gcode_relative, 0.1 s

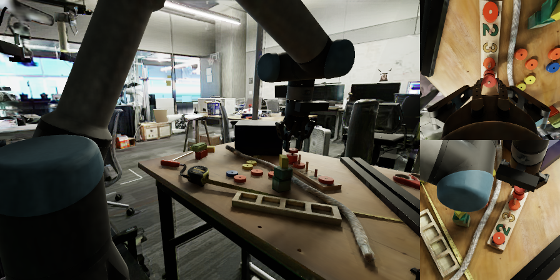R 648 52 75, 5 10 -99, -89 46 0, 33. Camera -1 -319 250, 61 76 -21, 78 -63 -2

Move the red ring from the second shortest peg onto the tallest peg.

G91 G1 X0.1 Y-0.1 Z-1.1 A0.0 B0.0 C0.0 S0.0
